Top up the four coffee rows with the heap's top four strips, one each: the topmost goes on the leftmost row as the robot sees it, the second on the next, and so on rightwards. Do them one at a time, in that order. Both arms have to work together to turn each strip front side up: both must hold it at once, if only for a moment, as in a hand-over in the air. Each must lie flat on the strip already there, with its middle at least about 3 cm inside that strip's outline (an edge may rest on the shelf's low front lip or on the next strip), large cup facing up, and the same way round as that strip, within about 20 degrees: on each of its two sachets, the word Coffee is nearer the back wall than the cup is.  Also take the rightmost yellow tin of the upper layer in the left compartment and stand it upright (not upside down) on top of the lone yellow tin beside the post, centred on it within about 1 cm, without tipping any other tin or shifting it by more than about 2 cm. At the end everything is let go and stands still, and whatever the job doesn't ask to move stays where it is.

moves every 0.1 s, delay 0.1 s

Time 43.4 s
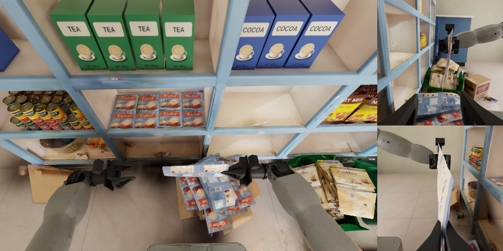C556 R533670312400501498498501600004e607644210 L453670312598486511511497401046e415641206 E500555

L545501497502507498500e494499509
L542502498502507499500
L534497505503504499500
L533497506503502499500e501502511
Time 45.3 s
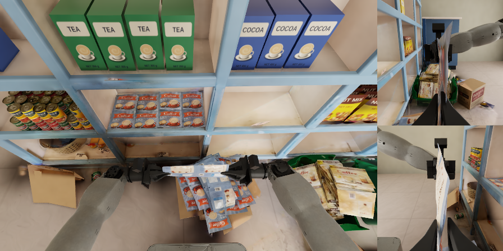C556 R533670312400500498498501600020e608644210 L486671311599483500500500400003e416642211 E500555

R500501500500500500506 L499500502
L499500502
hold
R500502499
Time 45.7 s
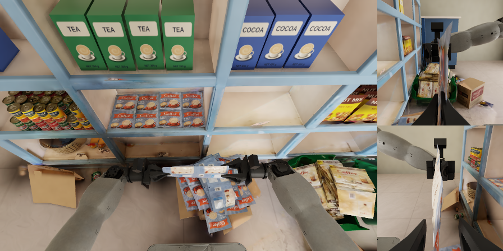C556 R533670313400500498498501600035e608644210 L486671311599483500500500400003e416642211 E500555

R510502499
R519502500
R530504501 L496501501506493501497
R537508501 L491501502512488502497
R527517504495508493500e521491491 L485502498517483503497e495498471
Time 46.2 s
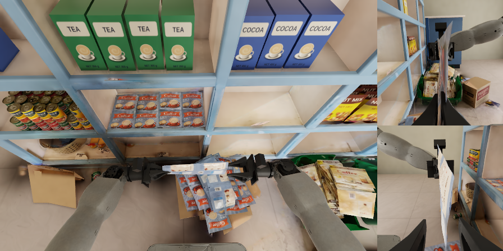C556 R540669314400500499499500600035e611643210 L485669314599484505506506400003e416642209 E500555

R515524507490516486500e519492480 L485507493518481504497e501499463
R503531503487518482500 L482507491519481505497
R495535502486518482500 L478506494520480505497
R489535504487519483500 L479506495519480507497
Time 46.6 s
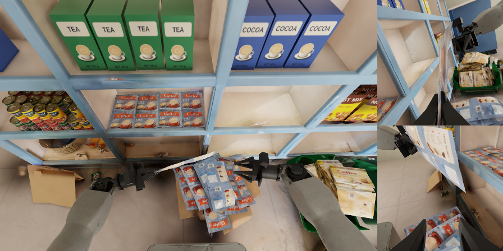C556 R547679319405521521523511597035e616640205 L476670314595487529532534412003e417641196 E500555

R488533506487519483500 L480506496517480510497e543510461
R487532506487519483500 L477506497516479511497e553512464
R487532506487519483500 L473505499518477511497e518499467
R487531507487520484500 L470506498519476513497e480486471
